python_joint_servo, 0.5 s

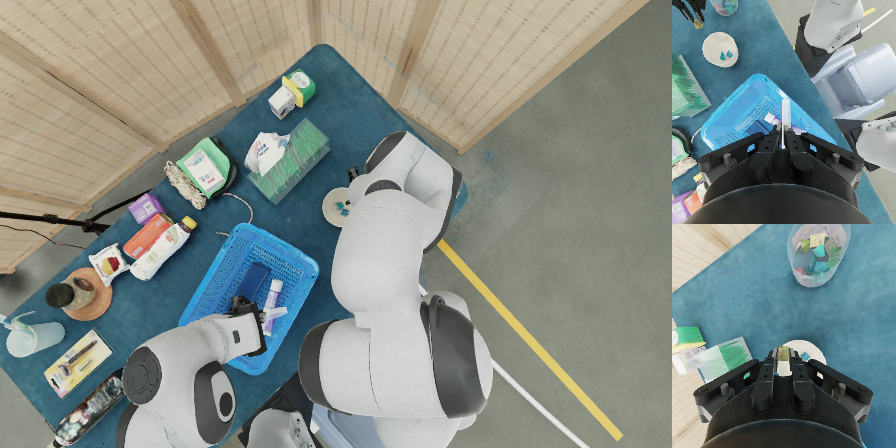R joints 55 27 -85 -140 -122 214 166, 395 -360 130, 24 -9 -97, -93 25 -26, 17. L joints -27 -29 -4 -157 -22 128 52, 289 21 240, -11 -24 -96, -91 40 0, 3. Camera 288 -201 1016, 8 -6 -99, -62 -79 0
right.servo_j([0.957, 0.480, -1.477, -2.450, -2.132, 3.737, 2.898])
right.gripper.move(0.017)
left.servo_j([-0.471, -0.505, -0.069, -2.737, -0.383, 2.228, 0.909])
left.gripper.move(0.003)

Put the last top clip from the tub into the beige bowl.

right.servo_j([1.075, 0.416, -1.583, -2.557, -2.065, 3.743, 2.898])
right.gripper.move(0.000)
left.gripper.move(0.000)
